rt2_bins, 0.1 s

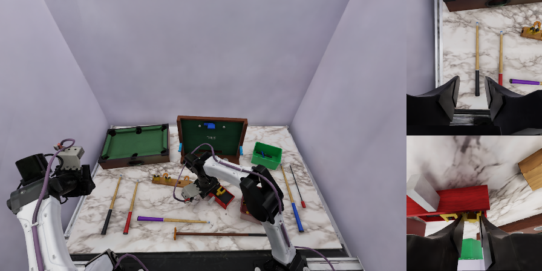R 334 -65 32, 7 -10 -99, 79 61 0, 27. L 240 410 223, 70 2 -71, 3 -100 0, 41. Camera -96 -5 840, 68 -2 -73, -2 -100 1

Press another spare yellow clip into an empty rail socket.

0 130 131 134 137 122 122 255 128 128 128 128 128 128 136
